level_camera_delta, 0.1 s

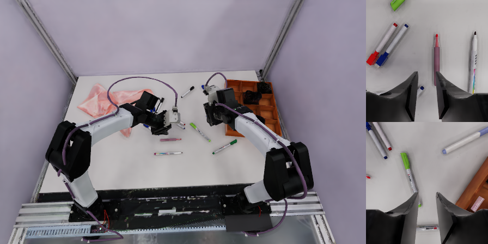R 123 741 490, -31 74 60, 89 1 45, 26. L -79 781 453, 66 74 12, 6 12 -99, 26. Camera 864, 0 84 54, 100 0 0

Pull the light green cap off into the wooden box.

R465506508504481498499 L500500500500500500501
